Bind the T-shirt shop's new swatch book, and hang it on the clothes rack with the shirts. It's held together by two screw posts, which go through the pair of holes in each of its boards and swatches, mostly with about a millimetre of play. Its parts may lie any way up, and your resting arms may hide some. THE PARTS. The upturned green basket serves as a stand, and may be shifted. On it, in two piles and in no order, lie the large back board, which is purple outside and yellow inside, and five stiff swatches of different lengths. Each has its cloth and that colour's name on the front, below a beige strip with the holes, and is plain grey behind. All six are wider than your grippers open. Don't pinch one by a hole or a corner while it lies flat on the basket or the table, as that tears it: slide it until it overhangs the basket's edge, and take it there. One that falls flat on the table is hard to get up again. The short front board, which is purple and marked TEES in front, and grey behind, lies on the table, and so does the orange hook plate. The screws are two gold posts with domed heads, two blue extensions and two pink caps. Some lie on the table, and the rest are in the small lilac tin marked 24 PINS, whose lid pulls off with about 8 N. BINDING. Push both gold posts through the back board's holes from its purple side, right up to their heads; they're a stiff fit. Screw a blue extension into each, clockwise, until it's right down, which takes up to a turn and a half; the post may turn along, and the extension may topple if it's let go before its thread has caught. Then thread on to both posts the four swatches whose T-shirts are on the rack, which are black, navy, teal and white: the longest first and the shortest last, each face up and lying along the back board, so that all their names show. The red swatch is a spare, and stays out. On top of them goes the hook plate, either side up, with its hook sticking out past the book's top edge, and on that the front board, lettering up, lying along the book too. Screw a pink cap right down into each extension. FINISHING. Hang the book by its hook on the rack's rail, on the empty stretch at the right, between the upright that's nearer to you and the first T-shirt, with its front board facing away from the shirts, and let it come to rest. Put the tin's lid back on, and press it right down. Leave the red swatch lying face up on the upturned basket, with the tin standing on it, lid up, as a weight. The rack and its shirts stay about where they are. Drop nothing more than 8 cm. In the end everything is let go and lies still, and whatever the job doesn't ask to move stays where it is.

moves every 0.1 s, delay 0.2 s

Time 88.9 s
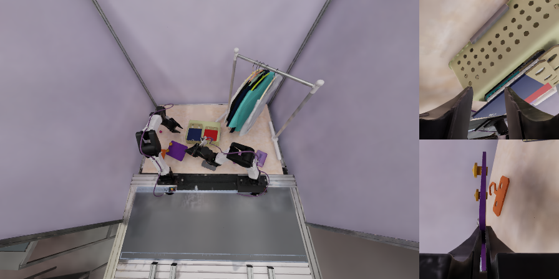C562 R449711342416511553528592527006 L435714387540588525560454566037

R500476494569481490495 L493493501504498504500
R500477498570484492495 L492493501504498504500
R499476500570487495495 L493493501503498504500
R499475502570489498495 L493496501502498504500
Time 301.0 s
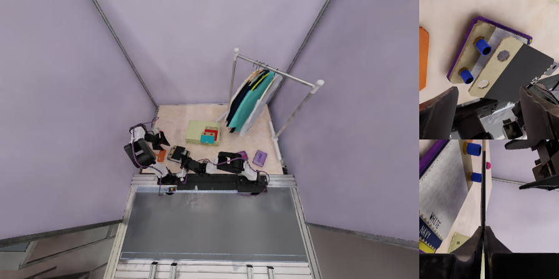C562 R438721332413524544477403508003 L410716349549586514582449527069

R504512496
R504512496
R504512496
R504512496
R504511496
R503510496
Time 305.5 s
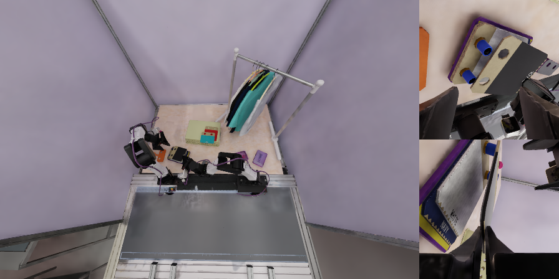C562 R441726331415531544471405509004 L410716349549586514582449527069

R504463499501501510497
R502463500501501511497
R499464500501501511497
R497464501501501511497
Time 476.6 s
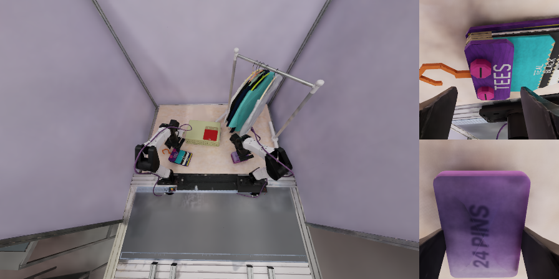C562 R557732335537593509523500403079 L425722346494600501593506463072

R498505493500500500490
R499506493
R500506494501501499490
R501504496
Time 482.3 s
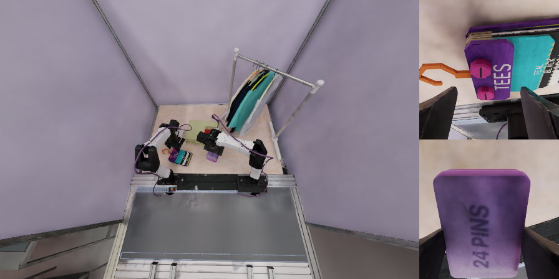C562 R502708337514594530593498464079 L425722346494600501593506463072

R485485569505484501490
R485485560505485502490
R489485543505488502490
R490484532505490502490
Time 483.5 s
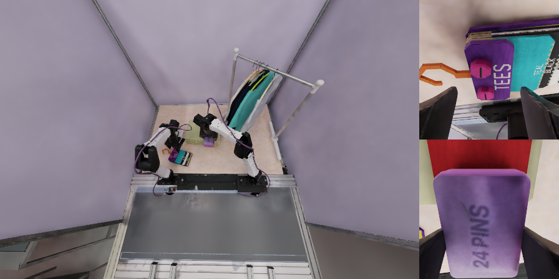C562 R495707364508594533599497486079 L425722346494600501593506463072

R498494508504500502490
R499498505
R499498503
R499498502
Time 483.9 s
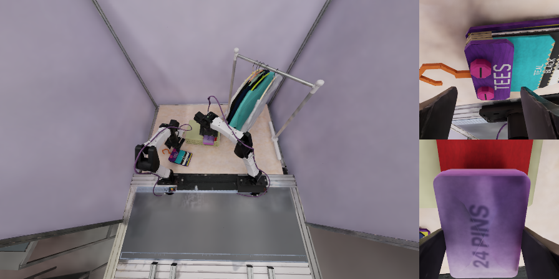C562 R494705367505593535599500486079 L425722346494600501593506463072

hold
hold
hold
hold
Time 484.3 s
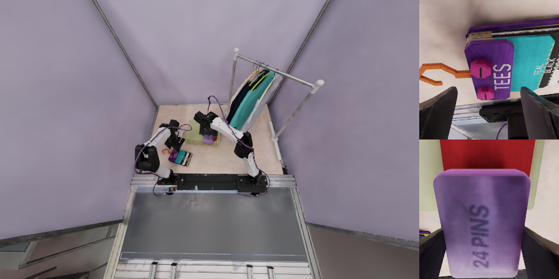C562 R494705368505593537599500486079 L425722346494600501593506463072

R501499498
R500499498
R500499498
R501499498
R501499498
R502500503 L500505504502499499500
R502500509 L500510507504497499500
R504502522 L499518503503496499500
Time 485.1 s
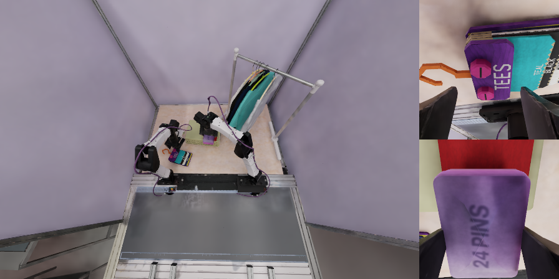C562 R494705368506593537599500486079 L425722346494600501593506463072

R507504533500501500490 L498523500502495500500
R505505532 L498518500501495500500
R505513531 L499515503502496500500
R505519523496500497490 L499513505502497499500
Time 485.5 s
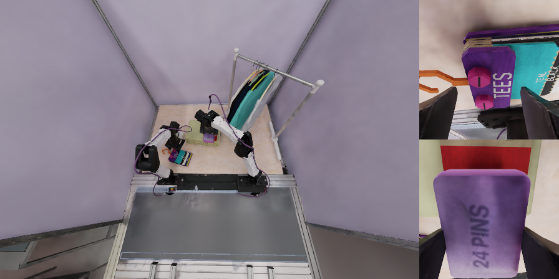C562 R495703373504592539599502484079 L425726345494600501593506465072

R502518519496499498490 L499514504501497499500
R500518515497499499490 L499516500
R499518509498499500490 L499516498498498500500
R497517506 L499516496497498500500
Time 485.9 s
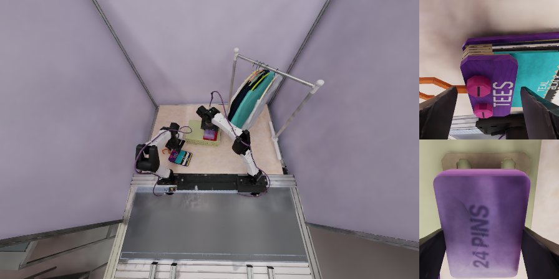C562 R496705381505592540598502483079 L424729345494600503594507466072

R497520505 L500511498498498500500
R498518503 L500509500
R499517503 L500507500
R500515501498499500490 L500506500
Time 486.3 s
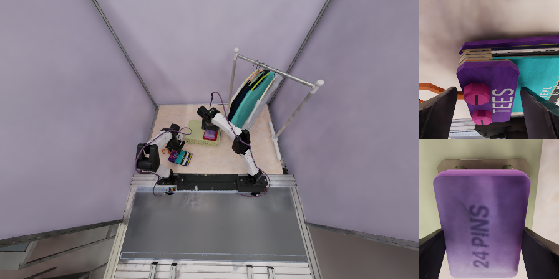C562 R497708382506592539598501482079 L424731344494600502594506466072

R500511501498499500490 L500506499
R500506502 L500506499
R500505502 L500505499
R500505502 L500504500
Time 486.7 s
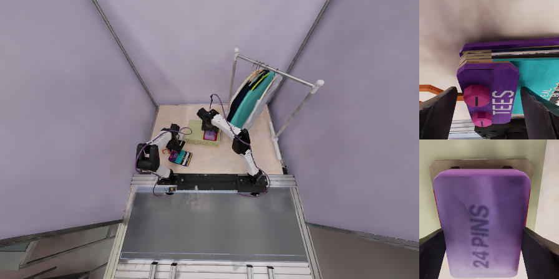C562 R497712382507592538598499482079 L424732345494600502594506467072

R500505502 L500502500499499500466
R500505502 L500501500500499500466
R500505502 L498501501500500501476
R500505501 L499501501500500501485
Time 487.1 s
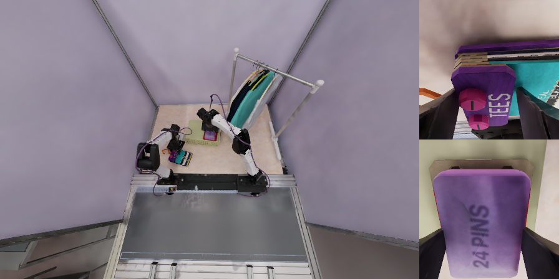C562 R497712382507592538598499483079 L425733344495600501595505468058

R499505500 L500501501500500501485
R499505500 L500501501500500501485
R499504500499500500514
R499504500499500500513
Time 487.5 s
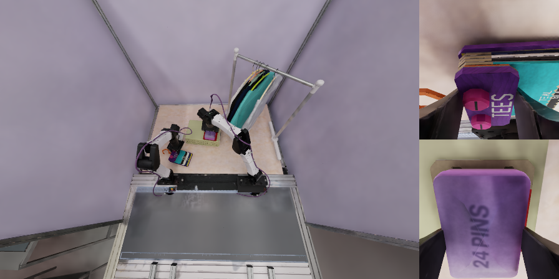C562 R497712382506592538599500483079 L424733344495600501595505468054

R499504500499500500512
R500503499
R500503498
R501503498
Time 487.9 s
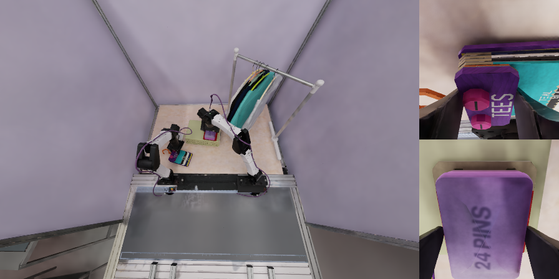C562 R497713382506592538599501484091 L424733344495600501595505468054

R501503498
R501503499
R501503499
R501503499
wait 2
R501498499
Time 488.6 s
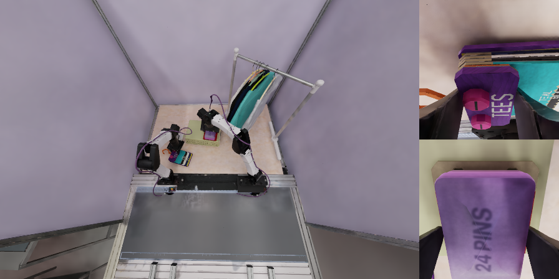C562 R497714382506593537599500484091 L424733344495600501595505468054

R501498500
R500498500
R500498500
R499498501
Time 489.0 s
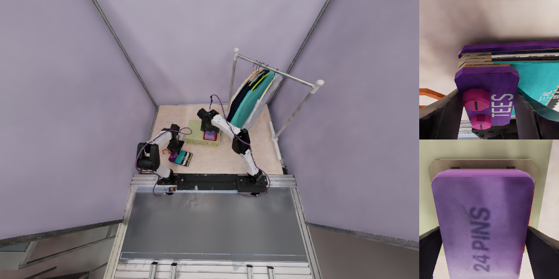C562 R497714382507593537599500484091 L424733344495600501595505468054

R499498501
R499498501
R499498501
R502495497499500500500 L499496497498500501490
R504492494498500498500 L498491493496500501490
R503484492 L500484493497498500490
R502477491 L502477496498495500490
R500475483500500499500 L504471497498492499490
R497476475 L507467501500489497490
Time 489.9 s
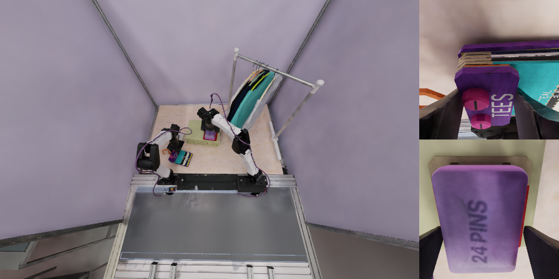C562 R497710381507593536599499484091 L424732343495600500595505469054

R500476468503498495479 L510468502501485496490
R502468466508496492479 L512469500500481495490
R510461473515490486485 L514469499500477494490
R519455480520485480500 L516469499500474493490
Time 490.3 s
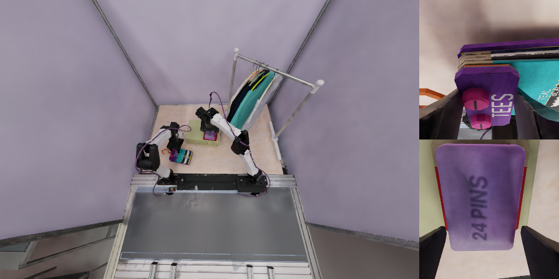C562 R496706376508593535599497486078 L426727344495600498598504480054

R523456482522479474500 L517470499501472493490
R523458481522474469500 L518471499501470492490
R515463481521470470500 L519471499501469492490
R507466482520468474500 L520469500502469491490
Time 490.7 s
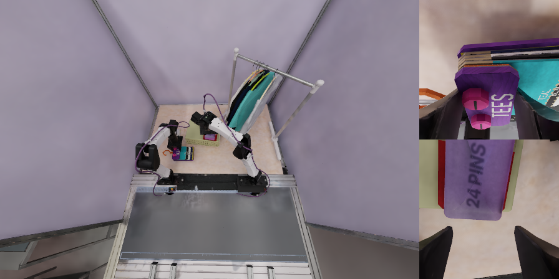C562 R497696368515585550599483500071 L430723345500600497600500504054

R500470486519468479500 L520467501502469491490
R494472490518469483500 L520466501503469491490
R487474491518467486500 L520466501503469491490
R483476491517464487500 L521466501503469491490
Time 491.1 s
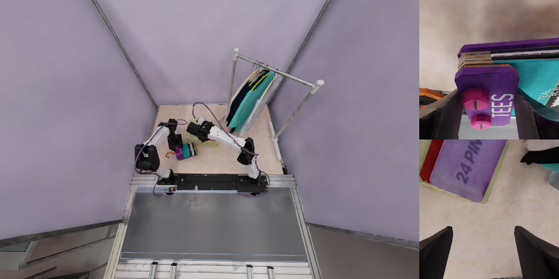C562 R498690359515574565587458527071 L435720345506600498594495533054

R481479487518459485500 L521466501503469490490
R480479484520454484500 L522466504504469490490
R476481482523449484500 L521467505505474491490
R472482480526446484500 L519468505505478491490
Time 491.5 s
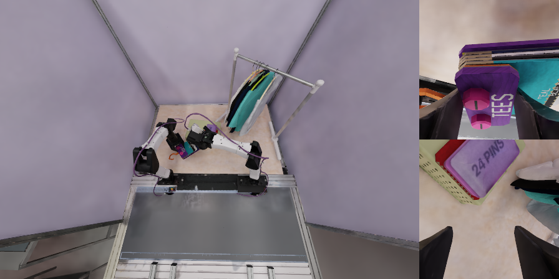C562 R495689353500567574563442552071 L439716345511599499580492559054

R467482481530445488500 L515472504505485493490
R462483481533443491500 L512476502505492494490
R459485480536443496500 L510479501504497495490
R456483480538443500500 L508480500504500496490
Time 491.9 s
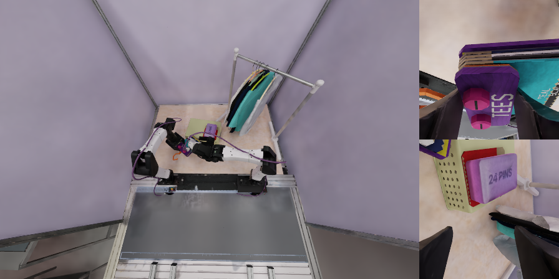C562 R491690345471556578518423562071 L442712346514599503565488575054

R454482480540445507500 L508480500504501496490
R453480479541446512500 L508480500505502496490
R457481481537450516500 L507483500504502497490
R462481485534454519500 L504488499503501498490
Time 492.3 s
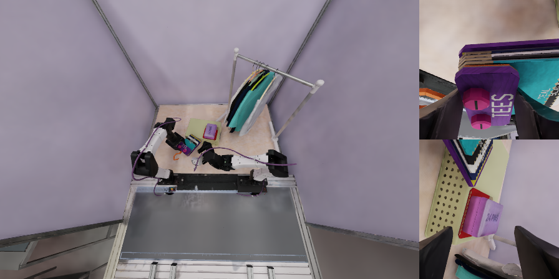C562 R484697340437542565479410539071 L442711346515599504563487577054

R467490487527461517500 L502495498
R472499486521466513500
R479495485515473511500
R485490485511479510500
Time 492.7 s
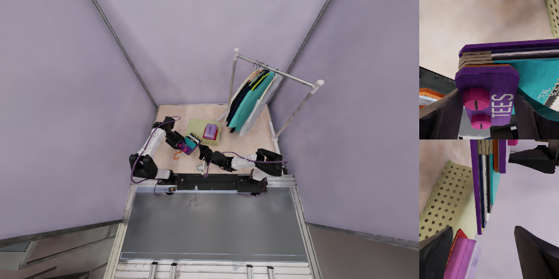C562 R476705339414527543474404509071 L444707346518598507563483576054

R491483487508486510500 L500502501
R495483489506491509500 L500502501
R499487491504494507500
R501490493503496506500
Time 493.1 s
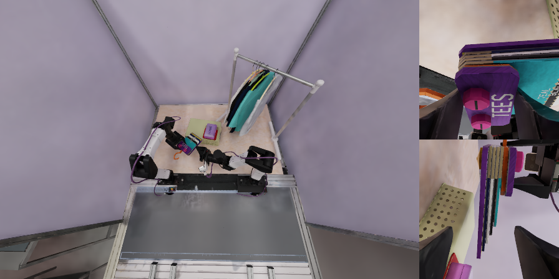C562 R472706337407521530477403497071 L444707346518598507563483576054

R502493494502497505500
R502494494502497504500
R502494496502498504500
R500493498502499503500
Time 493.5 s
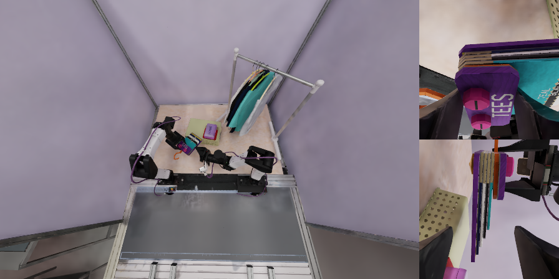C562 R472705336406518527480402496071 L444707346518598507563483576054

R500494499
R500496500
hold
hold
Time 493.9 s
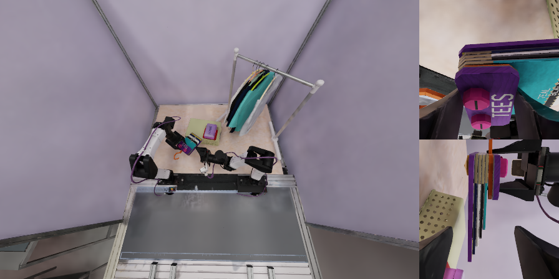C562 R472704335405515526483402494071 L444707346518598507563483576054

hold
R497501502
R493501503
R483503506
R473503509
R467499511
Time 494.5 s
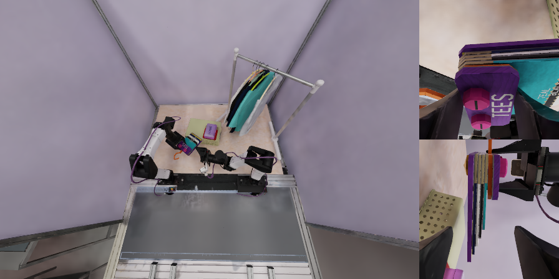C562 R472704335405516526482402494071 L444707346518598507563484576054

R468496510
R473496508
R476496505
R479496504
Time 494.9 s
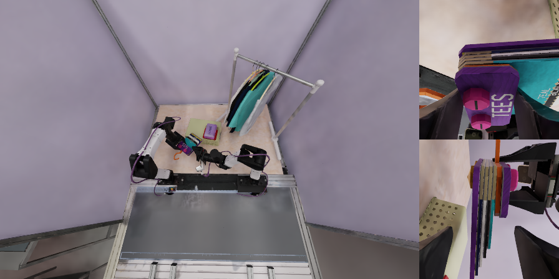C562 R464707339405517526481402494071 L444707345518598506563484576054

R481495502
R485495501
R486496501
R486496501
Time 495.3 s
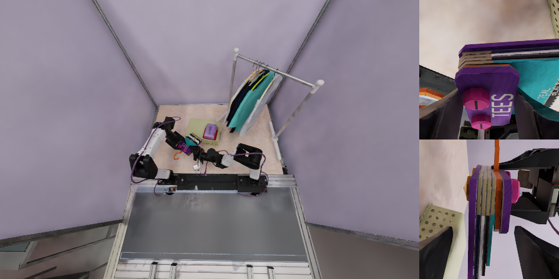C562 R459707340405516526482402494071 L444707346518598507563484576054

R484497502
R484497501
R488498500
R491499500
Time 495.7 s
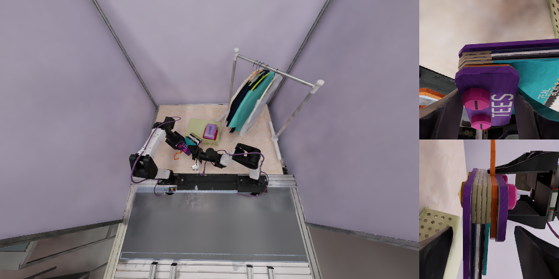C562 R457706341404515526483402493071 L444707346517598507563484576054

R493500500
R493500500
R493500500
R493500500
R495500500500500500460
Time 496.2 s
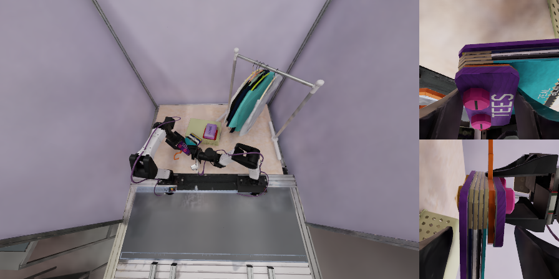C562 R456706341404514525483402493071 L444707346517598507563484576054

R497501500500500499460
R499502500500500499462
R499498500500500501485
R499498499500499501485
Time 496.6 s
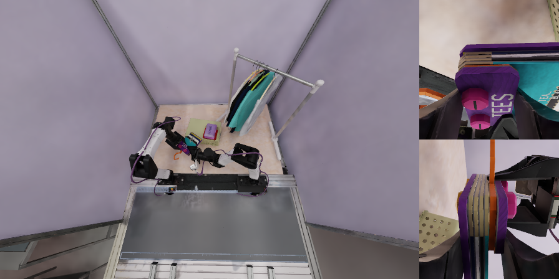C562 R455707341405515526482402493036 L444707346517598507563484576054

R499498499500499501485
R499498499
R499498499
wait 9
L500499500500500500522
L500499500500500500522
L500499500500500500519
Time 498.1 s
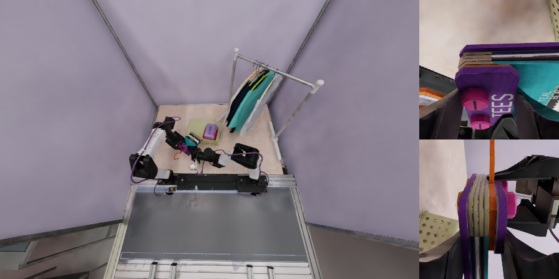C562 R455707341405516526482402494035 L444707346517598507563484576055

R500493500
R500489501501500503490
R500489501501500503490
R500489501501500503490
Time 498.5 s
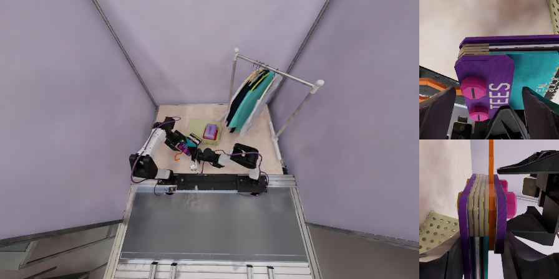C562 R455709341405518526480402495035 L444707346517598507563484576075

R500489501501501503490 L499496496498501500500
R500489501501501503490 L497492492496501500500
R500490501501501503490 L496481494498501500500
R500490501501501503490 L494470497
R500490501501501503490 L481469503506511505500
R500491501501501503490 L466474506511520511500
R504491500 L450483512516528517500
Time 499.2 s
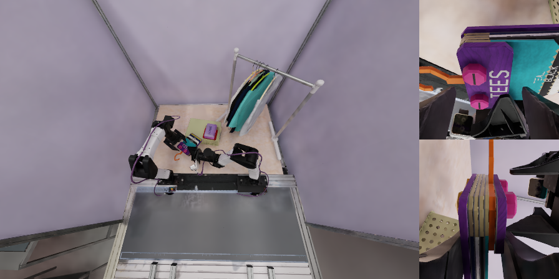C562 R454709341405518525480402495035 L444702345517598506564484575075

R508492498 L439486518522534522500
R519495495 L433486519524536525500
R529500492 L432485520526537527500
R536506489499501494490 L438487516522534526500
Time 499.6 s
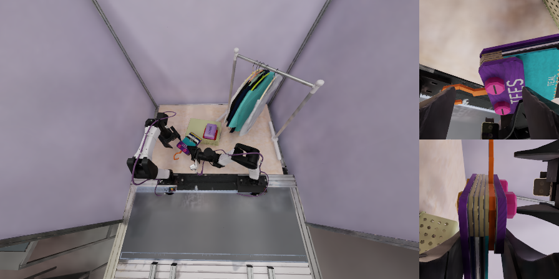C562 R455704341404514526484402493035 L432697347510598515580483558075

R535509488499502490490 L444492512518530524500
R532494488501504491490 L457498507511523519500
R530484486503506491490 L467501505508517515500
R532478485504509492490 L479501506505512510500
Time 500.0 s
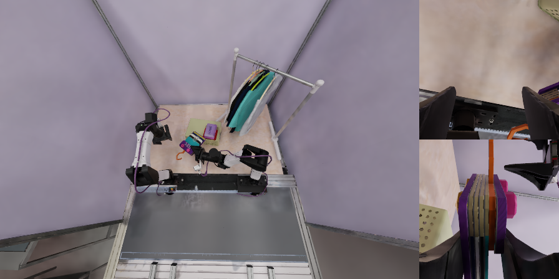C562 R463697337404510526487401492035 L416693350499594535595490530075

R533477487505511492490 L486501506504507507500
R537481493504515492490 L490500507504504505500
R539485498502518491490 L492500506503502504500
R541487502501521493490 L492501506503501503500
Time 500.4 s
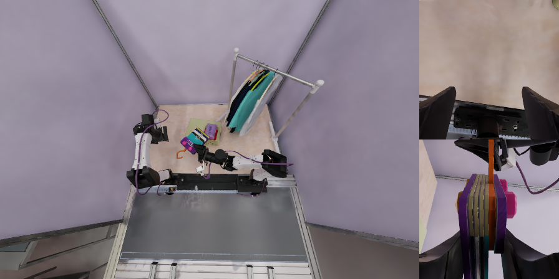C562 R471675331405500531496401486035 L411693350496593538598497519075

R542485505500523495490 L493501505503501503500
R544480508499524498490 L493501504503500503500
R545475510498525501490 L495500503502500502500
R547471512497526503490 L497499502
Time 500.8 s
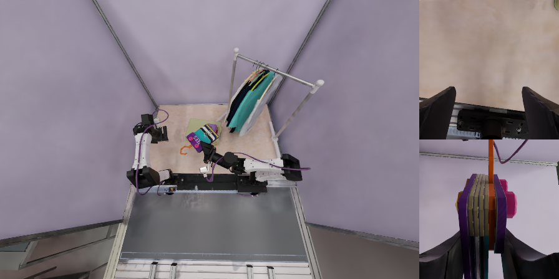C562 R483660328411492545501401485035 L410694351495592539599498517075

R548470512497527505490 L498499501
R549472513496527507490
R549473514496526508490
R550472514496526510490
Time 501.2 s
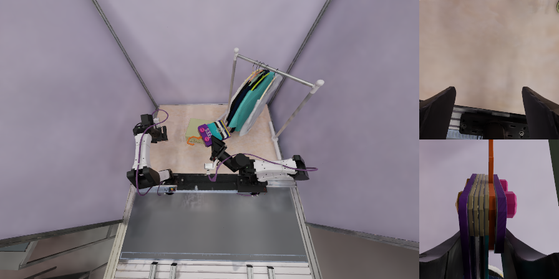C562 R499644329425480563515402487035 L409694352494591541599499517075

R552468514497525514490
R551470513498523514490
R549473513498522513490
R543478512499520510490
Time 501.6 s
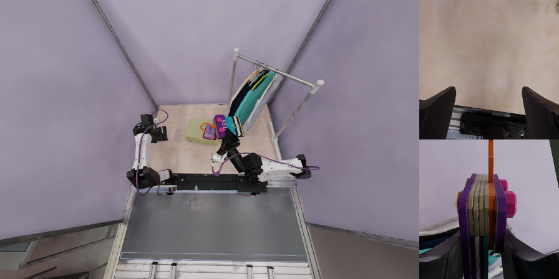C562 R517630332448470580533407486035 L409694352494591541599499517075

R537481512500518508490
R531485513501517505490
R526487514502516502490
R523486515503514503490
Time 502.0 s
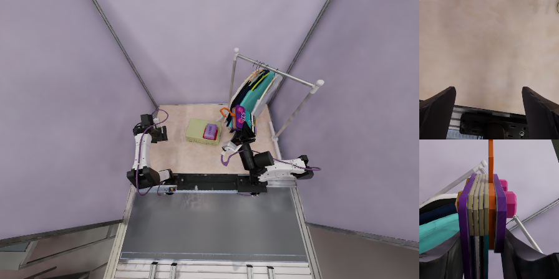C562 R536620335473463589553417482035 L409694352494591541599499517075

R520485516504512504490
R517488519504511505490
R512490523503509505490
R513492527504507508490
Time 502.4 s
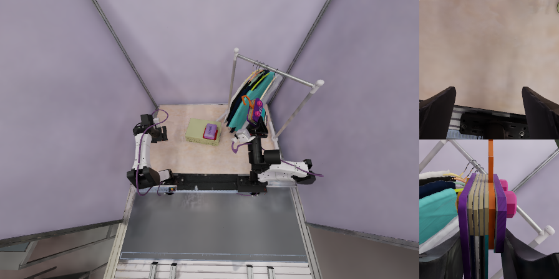C562 R553614339497460591565430471035 L409694352494591541599499517075

R512493532505506509490
R511497536508504511490
R510500541510502514490
R507511550510499514490
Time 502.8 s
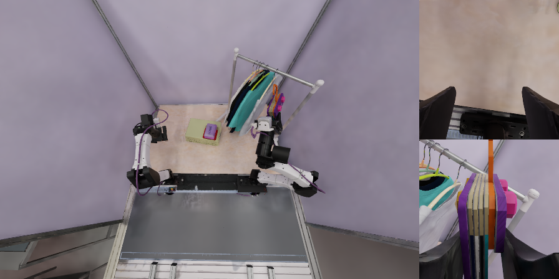C562 R574609342528457586575454453035 L409694352494591541599499517075

R506521558509498515490
R501530565506496513490
R497538571503494512490
R489540567497491506490
